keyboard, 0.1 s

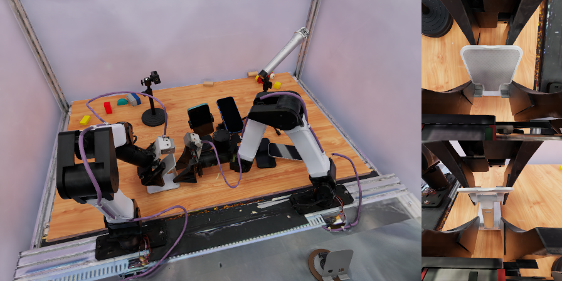R -122 736 583, -97 8 -23, -23 0 97, 45. L -169 726 569, 68 71 18, 25 1 -97, 66. Camera 779, 0 70 71, 100 0 0

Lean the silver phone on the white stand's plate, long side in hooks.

R> d14 f4 w2 l1 L> r2 x40
